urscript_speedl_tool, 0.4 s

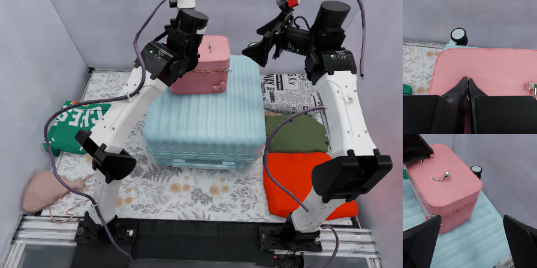R 152 414 558, -83 11 54, 53 -15 84, 86. L -50 444 574, -11 30 95, 99 1 11, 4. Camera 847, 1 86 51, 100 -1 0

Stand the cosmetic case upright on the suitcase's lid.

speedl(in_tool([0.000, 0.000, 0.000, 0.00, 0.00, 0.00]), a=5) # right
rq_move(9) # right
speedl(in_tool([0.016, -0.012, -0.004, 0.03, 0.05, -0.04]), a=5) # left
rq_move(201) # left
